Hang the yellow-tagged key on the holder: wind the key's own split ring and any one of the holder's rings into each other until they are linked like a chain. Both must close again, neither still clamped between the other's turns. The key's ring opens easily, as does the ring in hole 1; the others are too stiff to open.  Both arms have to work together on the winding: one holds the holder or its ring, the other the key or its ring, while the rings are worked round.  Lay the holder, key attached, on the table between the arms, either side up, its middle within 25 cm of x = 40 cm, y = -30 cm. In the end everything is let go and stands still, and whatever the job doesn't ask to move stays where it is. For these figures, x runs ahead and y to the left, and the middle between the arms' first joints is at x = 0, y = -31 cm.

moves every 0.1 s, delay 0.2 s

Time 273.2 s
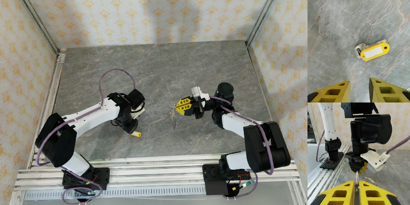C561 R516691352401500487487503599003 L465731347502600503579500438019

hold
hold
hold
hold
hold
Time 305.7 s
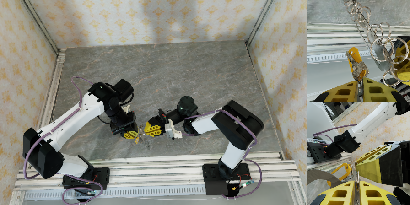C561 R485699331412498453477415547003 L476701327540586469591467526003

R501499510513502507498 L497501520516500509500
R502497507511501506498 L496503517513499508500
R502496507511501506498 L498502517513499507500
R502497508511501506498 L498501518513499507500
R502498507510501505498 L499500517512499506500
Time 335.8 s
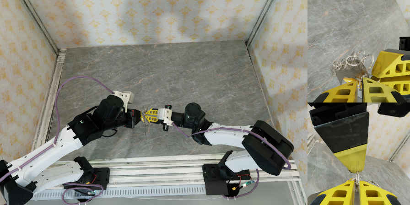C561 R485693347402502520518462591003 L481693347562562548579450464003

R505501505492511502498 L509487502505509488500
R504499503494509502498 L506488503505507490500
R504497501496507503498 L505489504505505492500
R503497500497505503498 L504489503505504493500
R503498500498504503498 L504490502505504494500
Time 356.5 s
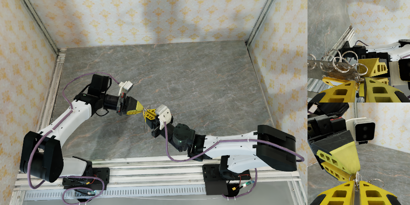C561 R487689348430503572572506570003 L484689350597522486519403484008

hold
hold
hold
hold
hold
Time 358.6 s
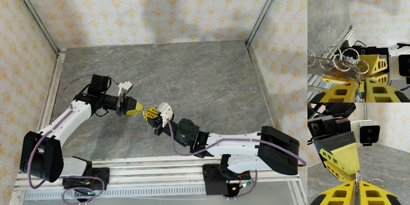C561 R487689349421502561561506579003 L483690350597522486521403490008

R496500491500487500498 L500501501498497502500
R496498490500487500498 L500500501499497502500
R497498490500487500498
R497497490500487500498 L500499501499498501500
R497498491500487500498
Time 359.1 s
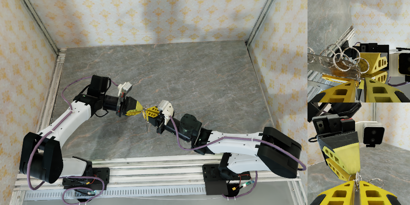C561 R487690349415503552552507585003 L483690350596523488523403496008

R497498491500487500498 L500500502500498501500
R498497491500487501498 L500499502500498500500
R498497491500487501498 L500499501499498500500
R498497492500487501498
R498497493501488501498 L500500501498498500500
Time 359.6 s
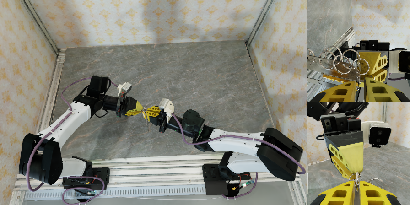C561 R487690349410503543543507590003 L483690351597523489523403498008

R499497498500492501498 L500499500
R500498502500495500498 L500497499
R501499505 L500496498
R500499506 L500495498
R499499504 L500496498
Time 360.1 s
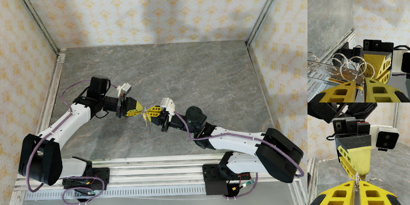C561 R487690348406502534534508594003 L483692351597524491524403502008

R497498503 L500497499
R497499504 L500497499
R498499504 L500497499
R498499504 L500497499
R498498504 L500498499
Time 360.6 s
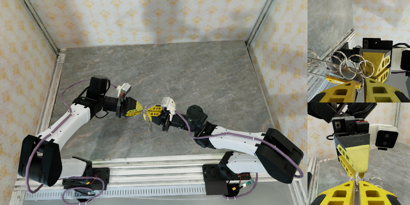C561 R487690348405502533533508594003 L483691351597524491524403501008

R499498503 L500498499
R499500502
R500501501
R500502501
hold
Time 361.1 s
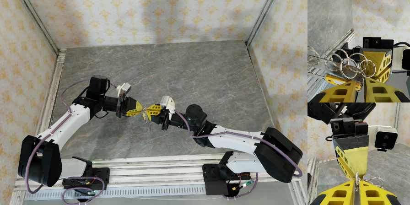C561 R487689349406502533533508594003 L483691351597524491524403501008

hold
hold
hold
hold
hold
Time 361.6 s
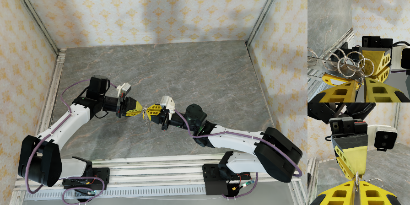C561 R487689349406502533533508594003 L483691351597523490523403501008

hold
hold
hold
hold
hold
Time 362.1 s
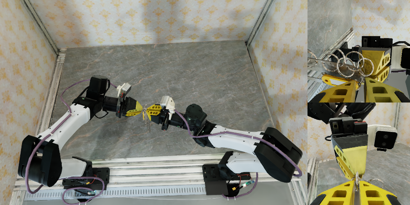C561 R487689349406502533533508594003 L483691351597523490523403501008

hold
hold
hold
hold
hold
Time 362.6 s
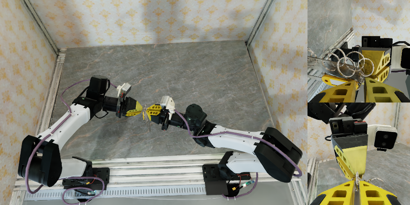C561 R487689349406502533533508594003 L483691351597523490523403500008

hold
hold
hold
hold
hold
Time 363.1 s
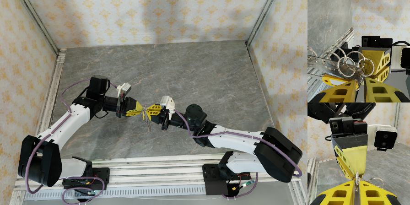C561 R487689349406502533533508594003 L483691351597523490523403500008

hold
hold
hold
hold
hold
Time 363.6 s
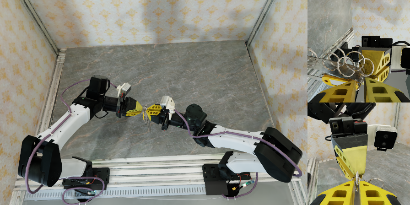C561 R487689349406502533533508594003 L483691351597523490523403500008

hold
hold
hold
hold
hold
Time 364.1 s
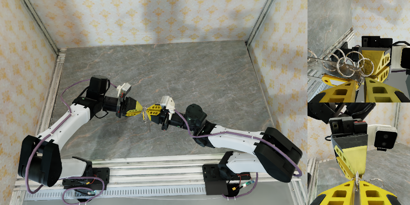C561 R487689349406502533533508594003 L483691351597523490523403500008

hold
hold
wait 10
R500500500496500502498 L500502498494500502500
R500500500492500503498 L499503496490500504500
R500500501490500504498 L499502497488500505500
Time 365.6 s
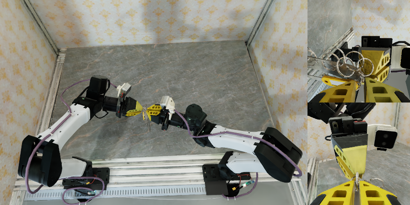C561 R487689349406502533533509594003 L483691350597524490524403502008

R500499501489500505498 L500501499489500505500
R501499501489500505498 L501503500489500504500
R501499501489500505498 L501507501488500505500
R501498500490500505498 L501508501487500505500
R500498500490500505498 L501507502487500505500
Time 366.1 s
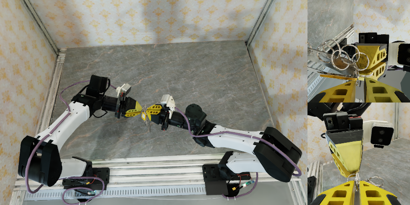C561 R487690350406503533533520592003 L482690349596526487527404511008

R500498500490500505498 L501506501488500505500
R500498500490500505498 L501506501488500505500
R500498500490500505498 L501506501488500505500
R501498500490500505498 L501506501488500505500
R501498500490500505498 L501507501487500505500
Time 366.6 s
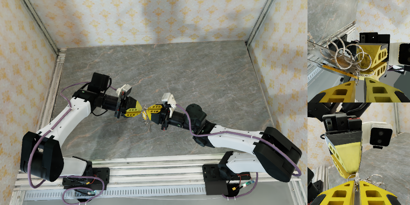C561 R487690350406503533533532589003 L483690349595528484531407522008

R501498501490500505498 L501507501487500505500
R501498500490500505498 L501507500487500505500
R500499500490500505498 L501506500487500505500
R500499500490499505498 L501506500487500506500
R500499500490499505498 L501506500487500506500
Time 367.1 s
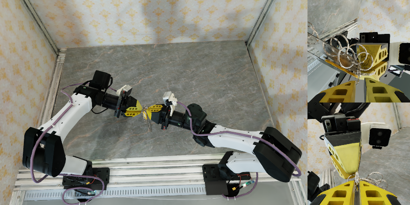C561 R487690350406503534532544584003 L483689349594529481534411532008

R500498500492499505498 L502506502488500505500
R500497499494499504498 L503507503490500505500
R500496498496499503498 L502507503492500504500
R500496498498499503498 L502507502493500503500
R500496498499499503498 L502507501494500503500
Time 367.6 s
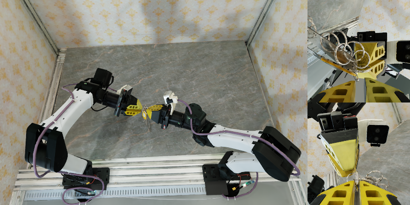C561 R487691351406504534531553579003 L483689350593530479536415538008

R500496498 L502507501495500503500
R500496498 L502507501495500503500
R500496498 L502507501495500503500
R500496498 L502507501496500502500
R500498498 L501505501497500502500
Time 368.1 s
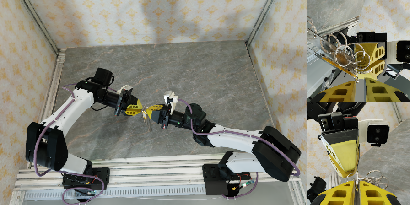C561 R487690351406503534530554578003 L483690350593530478537416540008

L500503501
L500502500
L500502500
hold
hold
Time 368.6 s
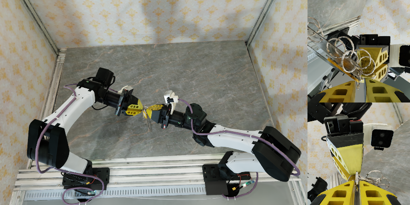C561 R487690350406502534530554579003 L483690350592531477538417542008

hold
R500502499
R500502500
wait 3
L500500499
L500499498
L500499498
L500499497
L500498497
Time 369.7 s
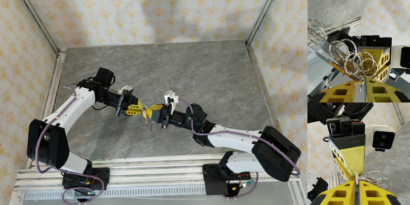C561 R487689350406501534529554579003 L483690350592531477538418542008

L500498497
L499498497
L500498497
L500498497
L499498497
L499498497
L500498497
L500499497
L499499497
L500499498
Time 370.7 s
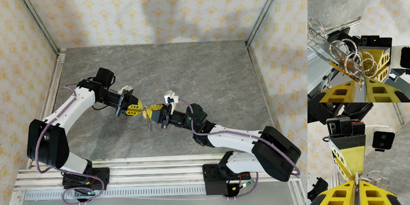C561 R487689350406501534529554579003 L483690350592532477539418543008

hold
hold
hold
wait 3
L500499500500500500495
L500499500500500500495
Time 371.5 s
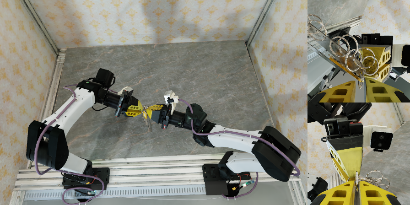C561 R487690350406502534529554579003 L483690349592532477539418543008

hold
hold
hold
L500499501500500500508
hold
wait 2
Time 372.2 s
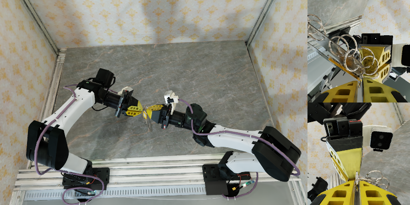C561 R487690350406502534529554579003 L483690349592532477539418543004

hold
hold
hold
L500499501500500499506
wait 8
R501500503501504499498 L500501503503499502500
R503500506502508499498 L499503505506498505500
R503500506503510498498 L499503505508497507500
R504500506503511498498 L499503506510496508500
R505499506504511498498 L499502506511496508500
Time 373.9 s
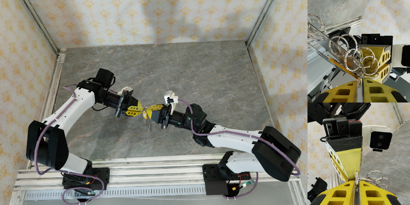C561 R487690351407503537533554578003 L483691350592534479540418541004

R505498505504511498498 L500501506512496508500
R506499504504511498498 L500502506512497508500
R506499504504511498498 L500502506512496508500
R506499504504511498498 L500502507512496507500
R506498504505511498498 L500501507513496507500
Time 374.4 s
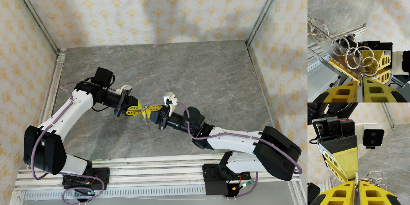C561 R487690351410503544539551576003 L483691350590541484544418535004

R506498503504510498498 L501500508513496506500
R505499502504510498498 L502500510513495505500
R505499502504509498498 L502500509513494504500
R505499501504508498498 L501501508513493504500
R504500500504507498498 L501501507513493503500
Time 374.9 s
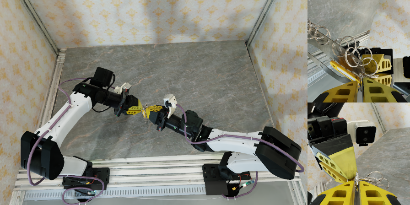C561 R487690352415503553548548573003 L483690351587548491548417527004

R504499500504507498498 L501501508513492503500
R505499501504508498498 L501501509512492502500
R505499501503508498498 L501501509513492502500
R505499501503508498498 L501501510513491502500
R505499502503508498498 L501500510513491502500
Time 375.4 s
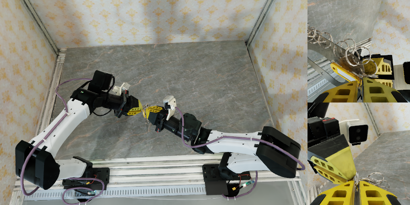C561 R487690351419503559553546571003 L483690351586551502549416521004

R504499502504508498498 L501500511513491502500
R504499502504508498498 L501500511513490501500
R504499503504508498498 L501500511513490501500
R504499503503508498498 L500500512514490501500
R502499502503507498498 L500501510512491501500
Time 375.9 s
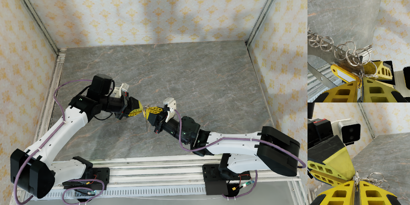C561 R487690351423503564558543569003 L484690351585551512550414515004

R500500501503506498498 L500502507510493501500
R499500501502504498498 L500502505508494501500
R500498502502504499498 L500501506507495500500
R500497502502503500498 L501499507507495499500
R500497503502503500498 L501499507506496499500
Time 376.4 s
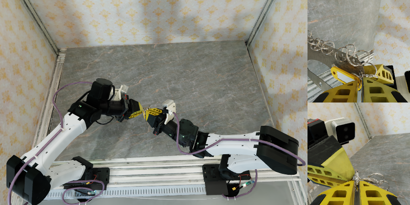C561 R487691350425503566561542568003 L483691350584552518550414512004

R500496503502503500498 L501499507506496500500
R500496503502503500498 L501499507505496499500
R501496502502502500498 L501498507505496499500
R500495502 L500498507505497499500
R500495502 L500497506504498500500
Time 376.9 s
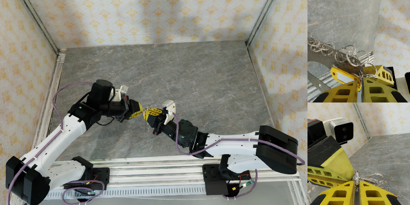C561 R487691350426504567563540567003 L484692350583551520550414511004

R499495501 L500498505503498500500
R499496500 L500499503
R498496499 L500499502
R498498499
R498498499
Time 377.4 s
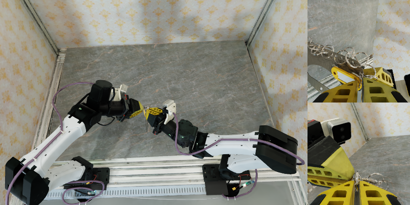C561 R488690351427503568564540566003 L484691352583550523549414509004

R499499499
R499499499
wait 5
R499499499
hold
R500499500500502501498 L500500503503499500500
R502498502500504501498 L500498506506497500500
R502498503500505501498 L500498506506497500500
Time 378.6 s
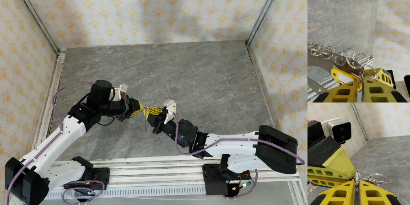C561 R488690351427503568563540566003 L484691352583550524550414509004

R502498502500505501498 L500498505507497499500
R502498501500506501498 L500498504508497499500
R501499500500506501498 L501498504509496499500
R501498501500507501498 L501497504509496499500
R500497500500506501498 L501498503507497498500
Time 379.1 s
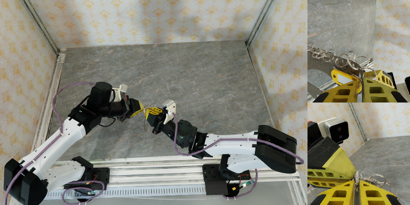C561 R488691351430503571566539564003 L484691352582548530550413504004

R499496499500504501498 L501499500506498498500
R499497499500503501498 L501500499504499499500
R499497499 L501500500503499499500
R499497499
R499497499
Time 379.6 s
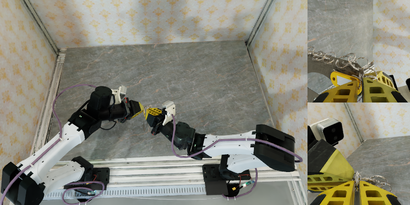C561 R488691351432503574569539561003 L484691352582546534549413500004

R499497499
R499497499
R499498499
R499498499
R499498499
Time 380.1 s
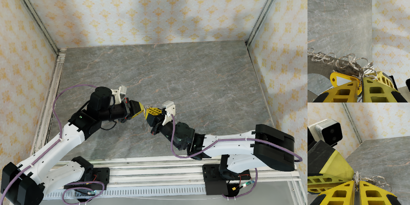C561 R488690351433503575569539560003 L484691352583545534548412499004

R499498499
R498498499
R498499498
R498499498
R499499498
R499499499
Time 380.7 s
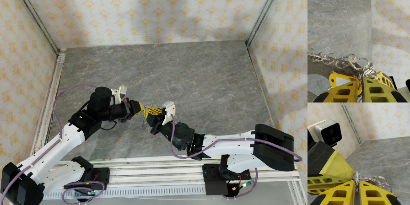C561 R488690351434503575570539560003 L484691352583545535548412499004

R499499499
R499499499
R499499499
R499499499
R499499499
R499499499 L499501499500500501514
R499499499 L498501498500500501505
L499500498
L499500497
L499500498
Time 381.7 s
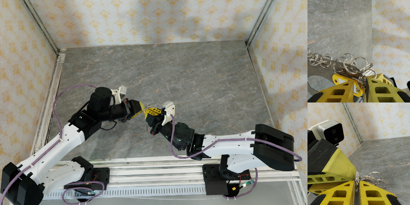C561 R487690351433503574569539561003 L484691352582545535548412499008

L499501498
L499501497
L499501498
L499500498
L499500498
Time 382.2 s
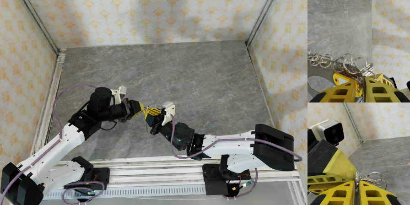C561 R487690351433503574569539561003 L484691352582545535548412499008

L500500498
R502500501
R502500501
R502500501
R502500501
R502500501
R502500501
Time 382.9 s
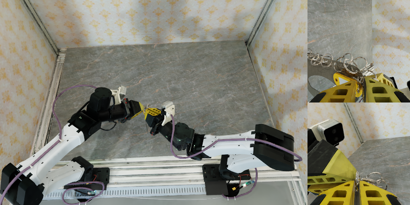C561 R487690350432503574568539561003 L484691352582545535548412499008

R502500501
R502500501
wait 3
R498501498500495500498 L500500498496500499500
R495501495500490500498 L500501497493500499500
R496501496500488500498 L500501497492500498500
R496501494500486500498 L500500498491500497500
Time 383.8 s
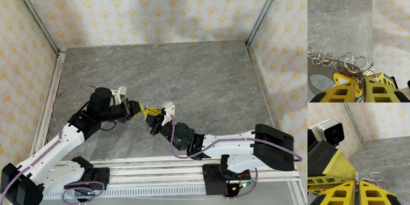C561 R487690350431503572567539563003 L484691352582546534549413500008

R496501494500486500498 L501500498490500496500
R496502493500486500498 L501500498489501496500
R497502494500486500498 L502500497488501496500
R497503494500486500498 L502501497488501495500
R498503493500486499498 L503501498488501495500
